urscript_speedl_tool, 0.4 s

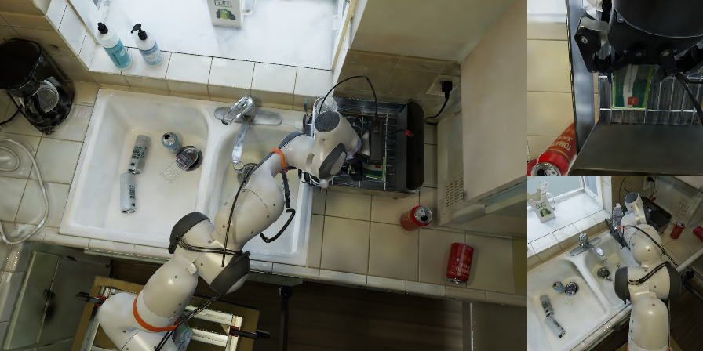R 331 1221 410, 49 87 -6, 12 1 99, 88. Camera 1289, 0 96 29, 100 0 0

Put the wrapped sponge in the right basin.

speedl(in_tool([0.000, 0.000, 0.001, 0.00, 0.00, -0.01]), a=5)
rq_move(117)
